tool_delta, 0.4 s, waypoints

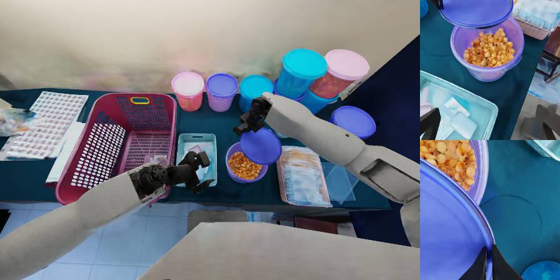R 184 658 377, -9 100 -2, -61 -4 79, 5. L -16 551 148, 68 67 30, 41 -1 -91, 90. Base. Head 0 63. Camera 893, 0 90 44, 100 0 0

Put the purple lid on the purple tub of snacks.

R571487528503494509495 L500500500500500500501 B500500500
